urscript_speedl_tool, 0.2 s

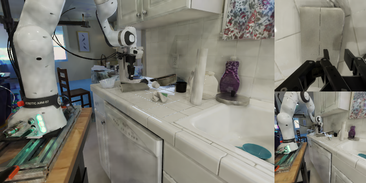R -52 201 1083, -2 100 -2, -27 1 96, 34. Camera 284, -1 27 96, 100 3 0

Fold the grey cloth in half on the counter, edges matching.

speedl(in_tool([-0.001, -0.036, -0.124, 0.00, 0.00, 0.00]), a=5)
rq_move(157)
